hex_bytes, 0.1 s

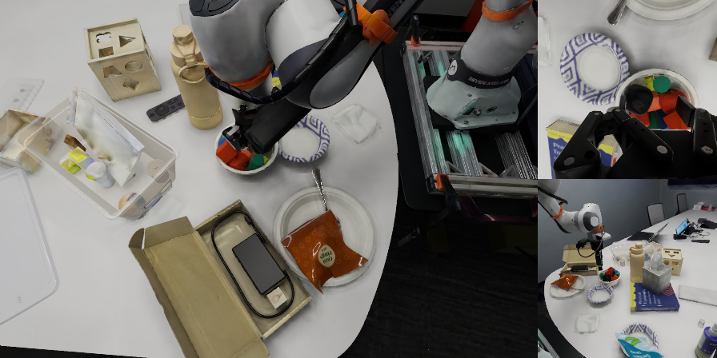R -16 535 375, 12 99 12, -73 17 -67, 68. Camera 666, 0 89 46, 100 0 0

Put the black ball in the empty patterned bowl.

7D27E180180B8027F5384
